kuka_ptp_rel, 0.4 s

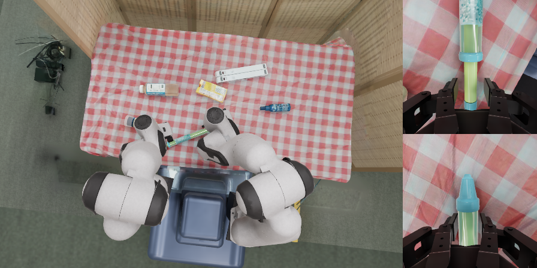R joints 18 17 16 -143 -14 159 57, 377 24 29, 0 -1 -100, -83 -55 0, 29. L joints 43 -9 -47 -175 -34 154 41, 229 253 31, -19 -12 -97, -81 -54 22, 35. Camera 164 46 1376, 13 2 -99, 22 -98 1

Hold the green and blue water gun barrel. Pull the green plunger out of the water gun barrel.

R: PTP_REL {A1 0.09, A2 -0.33, A3 -0.04, A4 -0.11, A5 -0.11, A6 -0.25, A7 0.08}
R: GRIP(0.3)
L: PTP_REL {A1 0.32, A2 -0.15, A3 -0.28, A4 0.02, A5 0.18, A6 -0.26, A7 -0.11}
L: GRIP(0.0)
